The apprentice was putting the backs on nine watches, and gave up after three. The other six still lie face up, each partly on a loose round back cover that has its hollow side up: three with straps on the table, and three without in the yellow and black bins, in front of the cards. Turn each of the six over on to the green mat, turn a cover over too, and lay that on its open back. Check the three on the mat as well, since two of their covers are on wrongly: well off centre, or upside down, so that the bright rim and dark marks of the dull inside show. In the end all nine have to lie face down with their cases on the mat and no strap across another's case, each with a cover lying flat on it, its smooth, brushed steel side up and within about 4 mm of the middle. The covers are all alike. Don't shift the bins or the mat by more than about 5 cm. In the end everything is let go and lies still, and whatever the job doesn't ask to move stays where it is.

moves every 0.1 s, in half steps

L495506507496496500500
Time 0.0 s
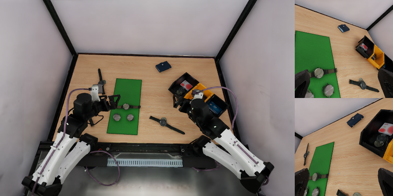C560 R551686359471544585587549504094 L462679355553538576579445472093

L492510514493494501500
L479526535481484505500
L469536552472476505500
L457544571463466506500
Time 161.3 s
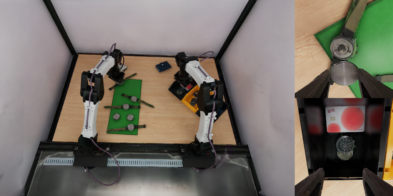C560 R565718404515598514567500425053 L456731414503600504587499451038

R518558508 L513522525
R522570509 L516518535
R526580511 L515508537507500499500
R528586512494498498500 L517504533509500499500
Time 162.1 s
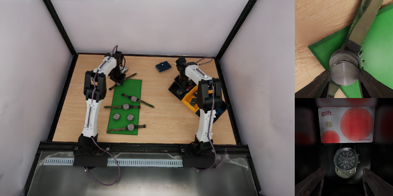C560 R568731406515598515567501426053 L457738417503600502588499452038

R517554501493498497500 L514494519510502498500
R514552497492498499500 L513496514507502499500
R513550495492500499500 L512496512
R512550492492500499500 L512496512
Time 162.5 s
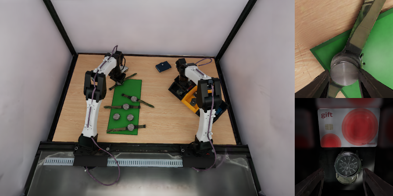C560 R569733407515598516567502426053 L457738418503600503588499452038

R513546490490500498500 L511496511
R512544492490500498500 L512496512
R512540492492500499500 L511496511
R512538492492500499500 L509496510
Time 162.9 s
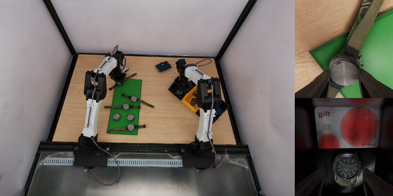C560 R569735407515598515567501426052 L458738418503600504588499452038

R509536493492500499500 L505496509
R509534493492500499500 L501496507
R509532493492500499500 L500496504
R504522495 L501496503
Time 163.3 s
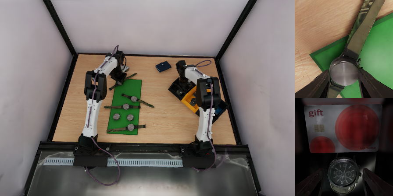C560 R570739407516598512567498426052 L458738419503600506587500451038

R502508496
hold
R501494498
R501494498
R501494498
R501494498
R499494497
R498494499
R499494497
R499494497
R498494499
R499494497
R498494499
R499494497
R498494499
R500494500
R500494500
R500496500
R499496502
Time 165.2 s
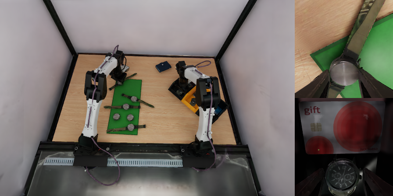C560 R570740406516598511567498426052 L458737419503600506587500452038

hold
hold
hold
hold
R500500500501498498485 L500500500500500500518
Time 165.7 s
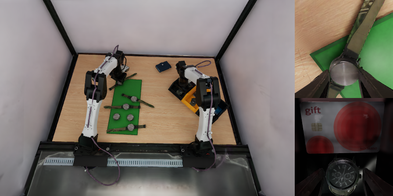C560 R570739406516598511567498426050 L458737419503600506587500452040

R502500501501500498486 L500500500500500500518
R501500503503500499490 L500498500500500500514
R501500503503500499491
R501500503503500499491 L499498502
hold
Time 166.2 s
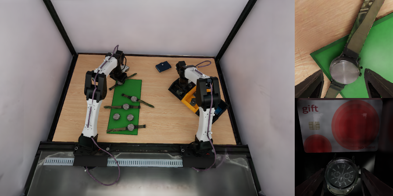C560 R570739406516598511567497426047 L458737419503600506587500452055

R502496505 L500498500
R500492504 L498498499
R498478504 L499490497
R497466503 L499482497
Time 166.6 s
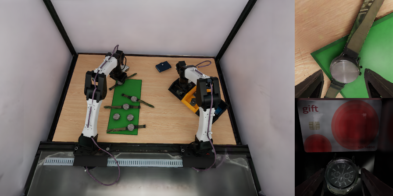C560 R570739406516598511567498426047 L458737419503600506587500452055

R496442500 L499464497501498498500
R492422499 L502450496
R484398496 L510438487508490486500
R479382493 L517428479516484477500
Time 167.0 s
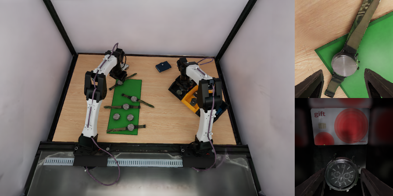C560 R570729405516598512568498426047 L459733418504600505588499453055

R468382484502502505490 L533422464527472457500
R460386477501506513490 L547410466540464441500
R438408467502512536490 L562408476550460428500
R415424464505518556490 L572410489553460420500
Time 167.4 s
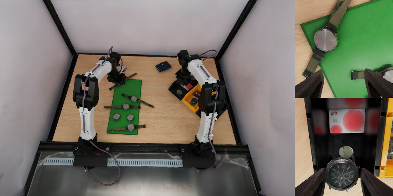C560 R565713404509598516566506425047 L463724406522596518593484467055

R384440460505520580490 L575416497552464413500
R363454460506520600490 L578418496548470412500
R345464465503516612490 L579414492542478409532
R334464476502510618490 L578404489541486409532
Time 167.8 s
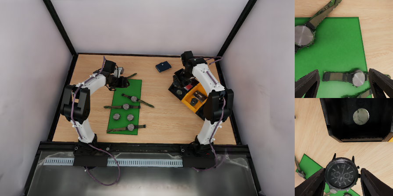C560 R551706395473594520551531420047 L471719400548579538588457480076

R330454487499502621490 L580398486539496408521
R328446491499492621490 L580394479538504410500
R325434487495478621490 L580392471535514413500
R327428484492468618490 L578390463533520416500
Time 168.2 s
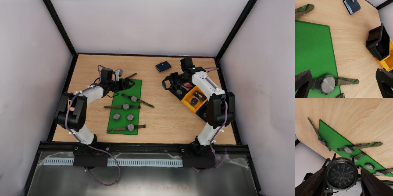C560 R530704391431571518530550419047 L480712395571553546567429478087

R341422481491458609490 L575386456531530420500
R355426478488452601490 L571384450530536424500
R390448482486456579490 L570386447529542432500
R419464481486460559490 L569398444526544439500
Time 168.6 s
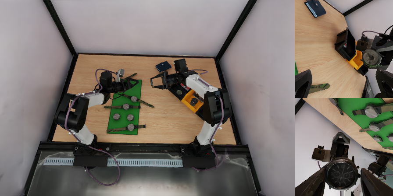C560 R512696389408538503521558421047 L490700391589522540537414466087

R452474484489472541490 L564426451521540455500
R470478488493480527490 L557448457517532466500
R480486491496484520490 L541464469514522478500
R484496491494486515490 L530472480513514484500
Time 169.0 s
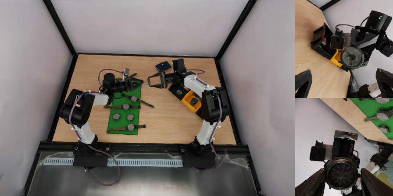C560 R508693389404529498520559422047 L499694386596507528518410460087

R486500492495488513490 L515478489513508490500
R486502492493488512490 L507482494512504492500
R488504493494490510490 L504482495513504495500
R492504492495492507490 L502484494513504495500
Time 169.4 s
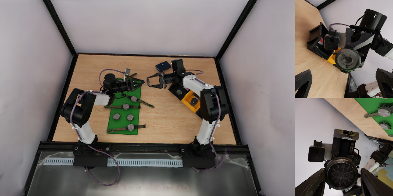C560 R507693388403525494520558421047 L500693386596505527516410459087

R496498494498494504490 L502488494512504496500
R499496497 L502488496512504496500
L502490496510502496500
L502492496508502497500
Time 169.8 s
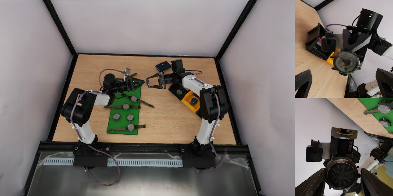C560 R507693388403523492521558421047 L501692386596503526514411456087

L501492498507500499500
L501498498
L501500498
R499496502
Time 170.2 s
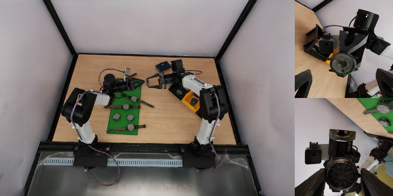C560 R507693387403523491521557421047 L501691385597501526513412454087

R500496504
hold
hold
hold
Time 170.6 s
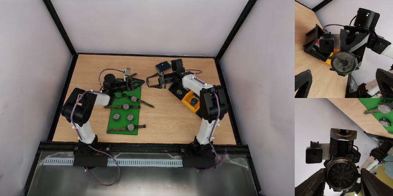C560 R507693388403523491521558422047 L501691385597501526513412454087

hold
hold
hold
hold
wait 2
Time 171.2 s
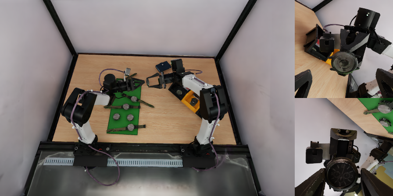C560 R507693388403523491521558422047 L501691385597501526514412454087

hold
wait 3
L501498498
L504498500
L512498503
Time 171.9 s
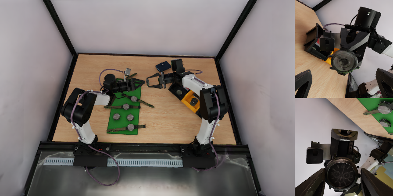C560 R507693388403524492521558422047 L501692385597502525514412454087

L519498506
L526498511
L530498517
L528498521
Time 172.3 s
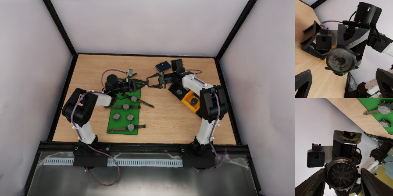C560 R507693388403524492521558422047 L505691383597502524513412454087

L526498526
L519504527
L513508525
L510508524
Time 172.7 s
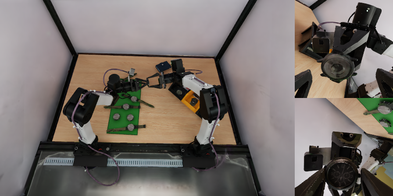C560 R507693388403524492521558422047 L507691384597502524513412454087

L506506522
L506506522
L507506520
L507506520
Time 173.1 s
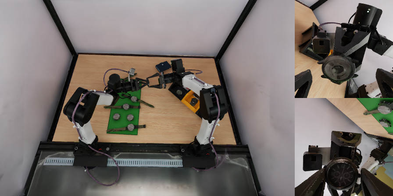C560 R507693388403524492521558422047 L507691385597502525513412454087

L506506518
L502504510
L500500504
hold
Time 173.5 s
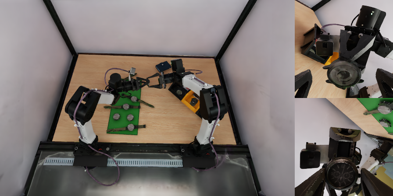C560 R507693388403524492521558422047 L508692387597502526514412454087

hold
hold
L500498500500500500460
L500498500500500500460
L500498500500500500464
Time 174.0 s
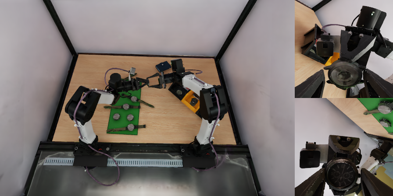C560 R507693388403524492521558422047 L508692387597502526514412455052

L500498500500502500486
L501498498500502500487
L501498498500502500487
hold
R500502500500500500528
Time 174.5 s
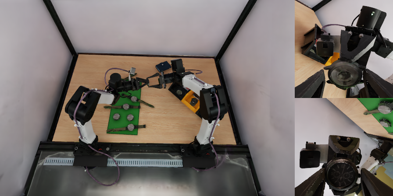C560 R507693388403524492521558422049 L508692387597502526514412455051

R500502500500500500528
R501502498500500500522
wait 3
R504502500 L494502498
R509500499 L493502497
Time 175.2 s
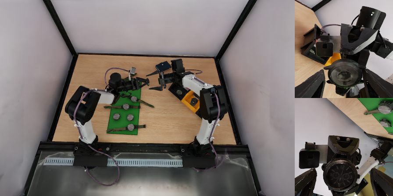C560 R507693388403524492521559422073 L508691387597502526514412454051

R524500504499502497500 L480504496
R537500505 L472506495499498502490
R563506511501510483500 L454520491495488511490
R580508516503516471500 L437532491491480520490
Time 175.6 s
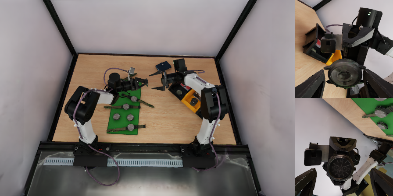C560 R512694390404527495520558421073 L505693387596505526516412456051

R596520519506524448500 L420546488486468539490
R609530520509530432500 L412552493484460554490
R620534518510526415474 L404570497479458569490
R627532517510520404474 L398598494471460583490
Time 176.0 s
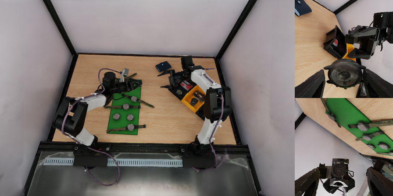C560 R527699395416553509525553419057 L495696386588525540541416464051

R634536517504510398483 L392620494462468595490
R641548511497502393500 L390616493461476603490
R647564507488492389500 L384608486461490607490
R653580502479484385500 L381606478458502610490
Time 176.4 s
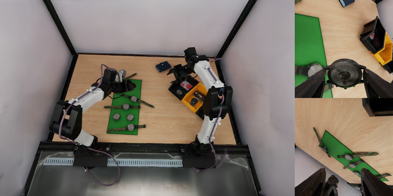C560 R543702402449584516545542421048 L483706388563565543576439479051

R648580495474480391500 L375616471450516614490
R639572489473476400500 L371620461441524614490
R610560481476478423500 L374614454441532605490
R585552479481480442500 L380600450442538597490
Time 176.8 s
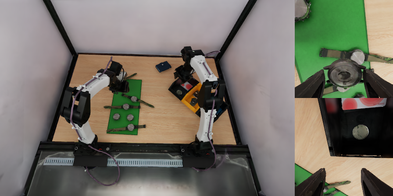C560 R559713405486599505562512423048 L469721389527594520595477479051

R559538479486486461500 L400586449453534576490
R538526481490490476500 L417572454460528559490
R526520480492494484500 L441552460473518539490
R519520480490496487500 L461532473484510523490
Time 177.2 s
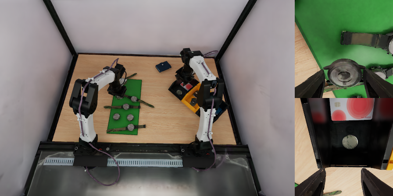C560 R563716404496600502566505425048 L460732385504600502595496468051

R517514485491496490500 L474516480492504514490
R514510487492496492500 L479508483494502510490
R512508488492498492500 L481508483494500508490
R513508486492498492500 L482508481492500508490
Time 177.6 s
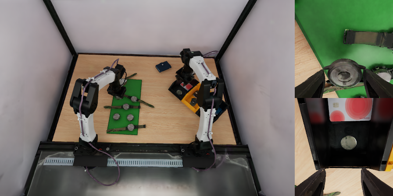C560 R564716404497600502566504425048 L459732385502600501594498467051

R512508488494498493500 L482508481492498508490
R510506487493498495500 L484508482492498508490
R506504490495498496500 L484508480492498508490
R504504491 L488508482493498506490
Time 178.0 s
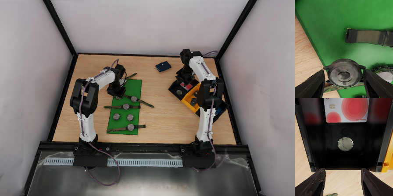C560 R565717403499600500567501426048 L458732384500600501594500467051

R501504492 L489508485494498504490
R500504496 L494506489
L497504492
hold
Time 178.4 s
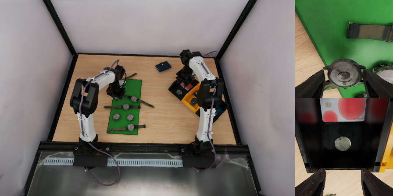C560 R565717402500600499567499426048 L458733383499600499594501467051

hold
hold
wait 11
R499504502 L500502500
R499508502 L500504500
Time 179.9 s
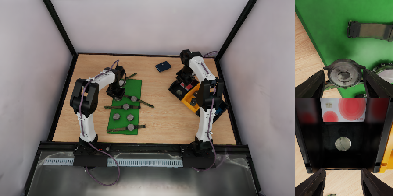C560 R565718402500600499567499426048 L457733382499600498594501467051

R500526500 L500514500
R501540498 L497522501
R500556500 L498530504
R498560504 L500534511
